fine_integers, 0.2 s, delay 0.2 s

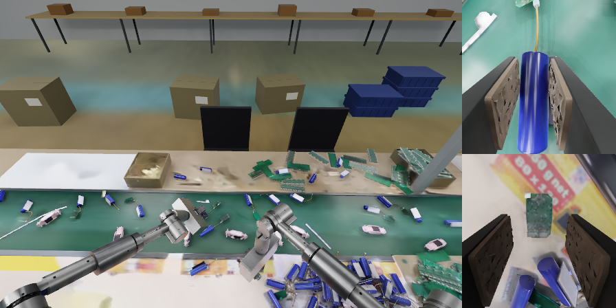R 410 -98 41, 0 0 -100, 71 -70 0, 37. L 653 124 26, 53 -29 -80, -73 -64 -26, 20. Base. Camera 83 0 890, 75 -1 -66, -1 -100 0
41009,-9836,4146,28938,12101,9,3717,65271,12435,2633,26442,-13329,10000,1976,0,0,0

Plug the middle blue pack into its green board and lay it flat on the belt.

41007,-9836,4145,28937,12102,9,3732,65339,12405,2631,26431,-13325,10018,3720,-1,-1,-1
